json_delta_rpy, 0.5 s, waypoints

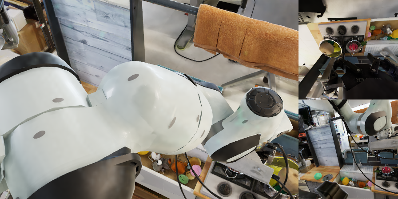R 647 -384 174, 27 -5 -96, 2 100 -5, 89. Camera 150 -336 921, 56 31 -77, 48 -88 0

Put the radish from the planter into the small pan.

{"done": true}
